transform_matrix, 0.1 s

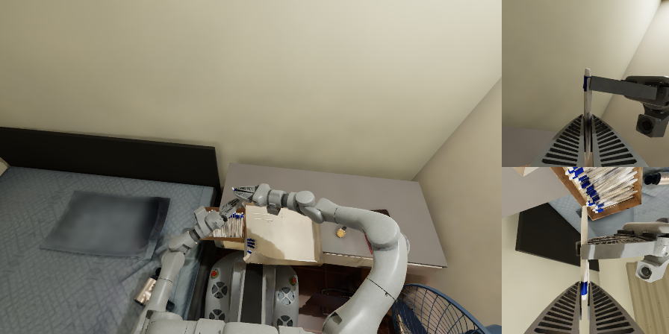R 593 110 298, 33 87 -36, -92 37 7, 11. L 580 97 241, 66 -73 20, -71 -51 49, 9. Camera -45 3 1295, 62 4 -78, 9 -100 1
right matrix: -0.193 -0.925 0.328 0.593 -0.310 0.375 0.874 0.110 -0.931 0.067 -0.358 0.298; gripper: 0.011
left matrix: 0.253 -0.711 0.656 0.580 0.464 -0.506 -0.727 0.097 0.849 0.488 0.203 0.241; gripper: 0.009

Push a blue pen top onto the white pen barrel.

right matrix: -0.196 -0.925 0.325 0.592 -0.315 0.373 0.872 0.109 -0.929 0.068 -0.365 0.295; gripper: 0.006
left gripper: 0.003
